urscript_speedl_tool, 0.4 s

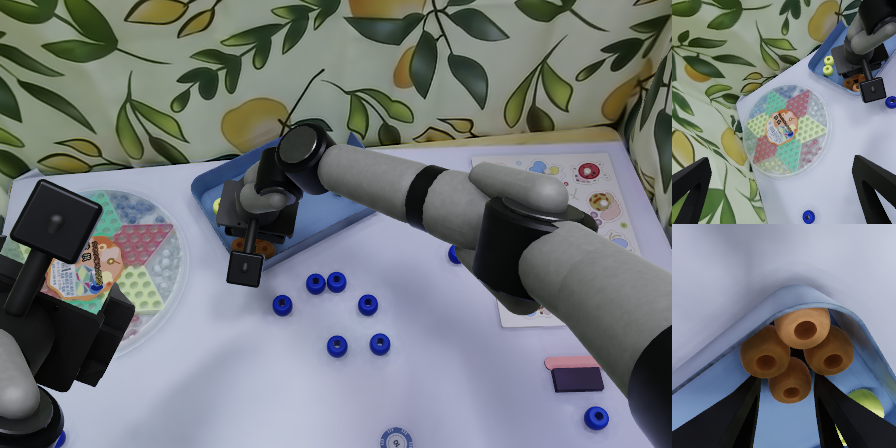R -111 798 486, -10 99 14, -99 -11 12, 34. L -225 459 243, -8 59 80, 87 43 -23, 89. Camera 827, 0 85 53, 100 0 0

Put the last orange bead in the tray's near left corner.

speedl(in_tool([0.010, -0.006, -0.172, 0.07, 0.00, 0.01]), a=5) # right
rq_move(160) # right
speedl(in_tool([0.000, 0.000, 0.000, 0.00, 0.00, 0.00]), a=5) # left
rq_move(2) # left
